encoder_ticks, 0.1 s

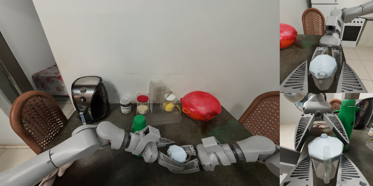R joints -98 -57 4 -106 28 5 65, 190 -137 111, 14 88 -45, 99 -15 1, 86. L joints 60 49 40 -132 -27 34 -37, 183 -137 164, 5 -88 -47, -100 -6 0, 104. Base. Camera -117 26 662, 87 0 -50, 0 -100 -1
932,1402,2098,845,2363,2109,2790,86,2727,2603,2506,548,1739,2432,1628,104,0,0,2048

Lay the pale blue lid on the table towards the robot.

932,1402,2098,845,2363,2109,2790,75,2723,2595,2514,554,1745,2433,1630,105,0,0,2048
